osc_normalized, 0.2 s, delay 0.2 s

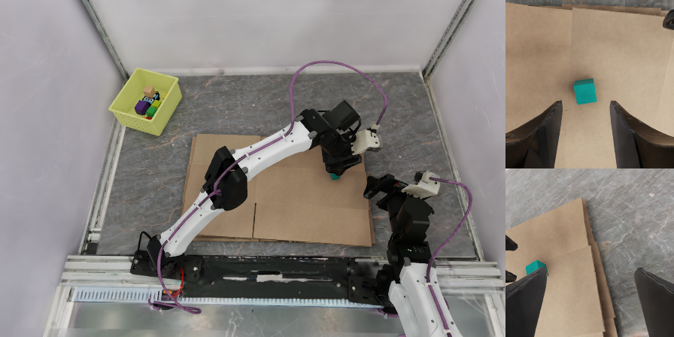R 275 -288 117, 97 -1 -24, -10 -92 -38, 85. L 330 -165 102, 6 -57 -82, -99 -13 2, 45. Camera -166 -6 977, 46 10 -88, 13 -99 -4

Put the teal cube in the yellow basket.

[0.000, 0.000, 0.000, 0.000, 0.000, 0.000, -1.00, 0.001, 0.002, 0.001, 0.000, 0.000, 0.000, -0.08]
